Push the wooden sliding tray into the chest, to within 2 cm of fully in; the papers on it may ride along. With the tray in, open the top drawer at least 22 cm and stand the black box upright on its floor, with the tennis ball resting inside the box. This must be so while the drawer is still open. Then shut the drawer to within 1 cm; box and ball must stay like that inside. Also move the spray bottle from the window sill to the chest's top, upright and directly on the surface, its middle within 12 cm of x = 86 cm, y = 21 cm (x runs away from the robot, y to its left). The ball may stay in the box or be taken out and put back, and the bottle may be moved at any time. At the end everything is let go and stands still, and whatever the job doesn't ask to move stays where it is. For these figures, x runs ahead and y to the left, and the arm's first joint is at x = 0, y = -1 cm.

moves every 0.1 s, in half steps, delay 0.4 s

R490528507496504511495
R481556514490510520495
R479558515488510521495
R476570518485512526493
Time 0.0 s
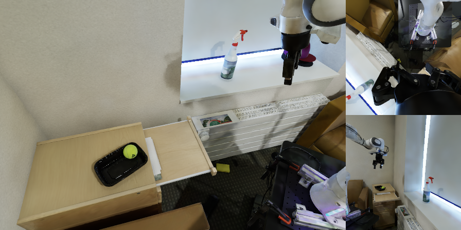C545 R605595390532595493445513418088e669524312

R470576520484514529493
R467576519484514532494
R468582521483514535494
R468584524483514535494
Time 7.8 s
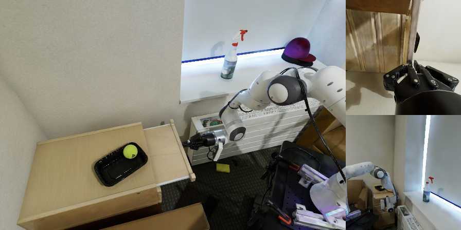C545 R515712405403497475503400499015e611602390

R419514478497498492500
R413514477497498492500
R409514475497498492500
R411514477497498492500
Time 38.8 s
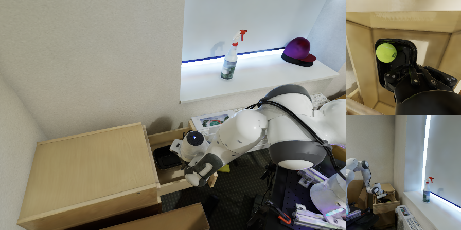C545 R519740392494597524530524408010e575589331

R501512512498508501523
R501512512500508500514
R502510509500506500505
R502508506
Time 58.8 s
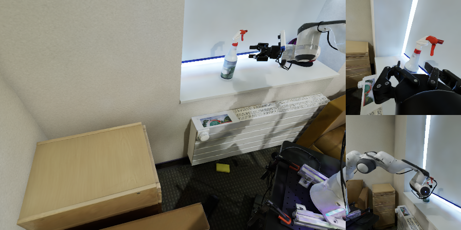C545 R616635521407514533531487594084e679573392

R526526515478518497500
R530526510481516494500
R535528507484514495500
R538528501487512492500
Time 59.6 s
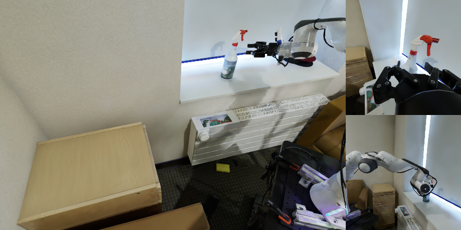C545 R613634525408516537537497593084e677573393

R520516490492504496500
R509508488
R503504488
R501502492
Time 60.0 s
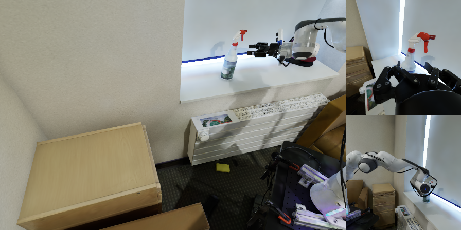C545 R617637527410519540540499592084e677573393

R498500494
hold
hold
hold
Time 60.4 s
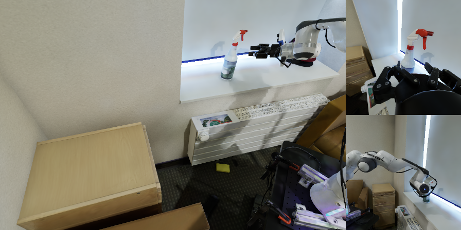C545 R619638526411521540541501591084e677572392

hold
hold
R473506515
R445510526
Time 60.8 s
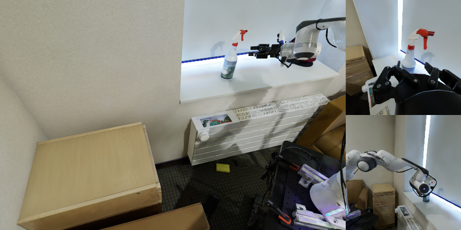C545 R619637525411521540541501591084e677571392

R421516538
R405520550
R422520550
R430522554
R437522556
R457518549
R466516545
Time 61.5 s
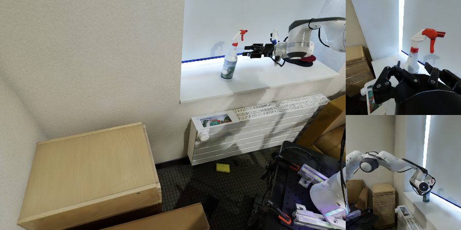C545 R606638527411523539540501592084e672573394

R473516540
R481514534
R484514532
R487512527
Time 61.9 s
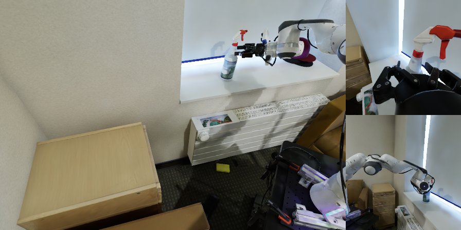C545 R598640531411522539540501592084e667578397

R491512524
R494510522
R494510519
R496510518501502502460
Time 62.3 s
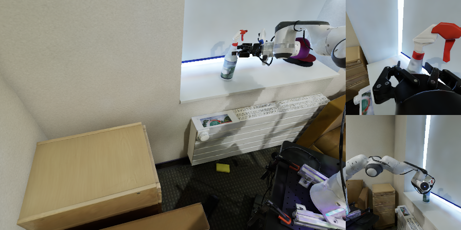C545 R596641533411522539540501592084e665581398

R496512518501502502460
R497510517503502500460
R499504516503502500460
R503498510503500500460
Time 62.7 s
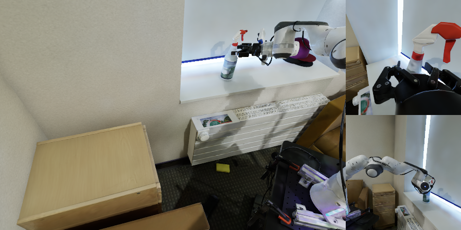C545 R595641534411521539540501591082e665583399

R501496504502500499460
R499496498500498500460
R498494497502498499461
R498494497500498500461
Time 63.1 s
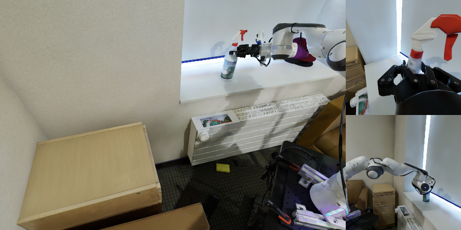C545 R595643536411521540542501591044e664585400

R499496496500498500461
R500496497
R500496497
R500496497
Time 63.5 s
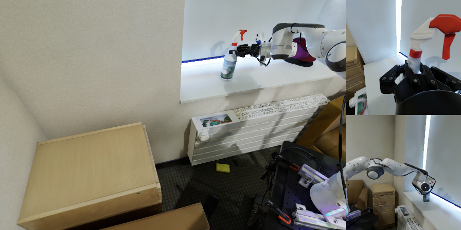C545 R595643537411521540541501591040e663586400

R500496497
R500478497
R500460497
R500442497
R500426497
R500426497
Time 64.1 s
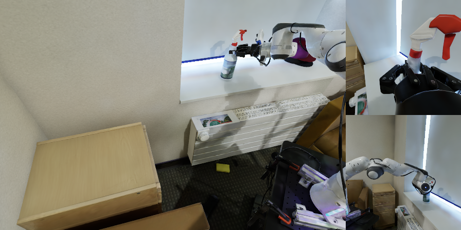C545 R595643536411521540541500591040e663586400

R499434496
R498448494
R497460492
R498466491
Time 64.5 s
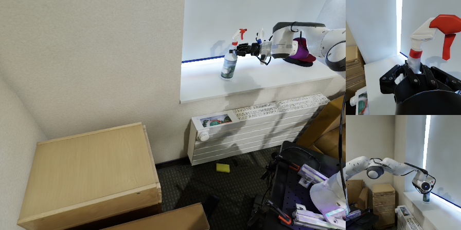C545 R595640537411522540541500591040e663585400

R498466491
R498466491
R500472493
R502482493
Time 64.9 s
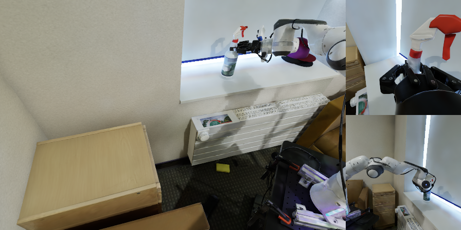C545 R595637537411522540541500591040e663583399

R505492496
R504500499
hold
hold
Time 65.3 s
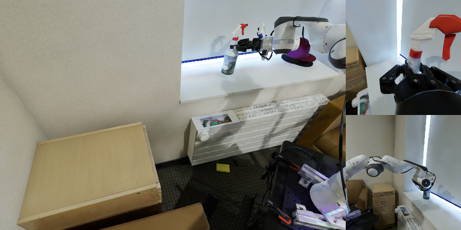C545 R594633536411522539540500592040e663581399

R498498504
R496496505
R496498505
R496498505
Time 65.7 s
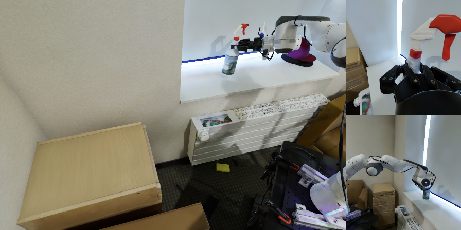C545 R595634536411522539541501591040e664580398

R498498504
R498500504
R501500504
R501500504
R501502504
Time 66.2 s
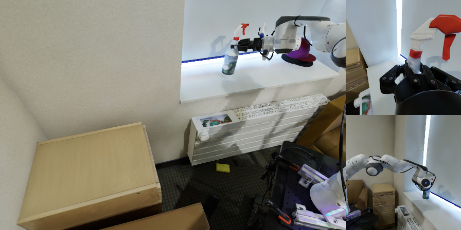C545 R595633536411522539541502591040e664580398

R483502480501498502490
R465502456501496502490
R466502453
R460504435499494498490
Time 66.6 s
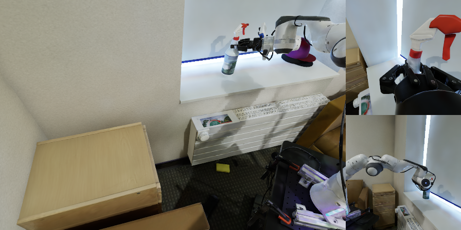C545 R595633536411521539540501591040e664580398

R459502424498494494490
R455500412497492492490
R468502427497496492490
R467504422497496492490
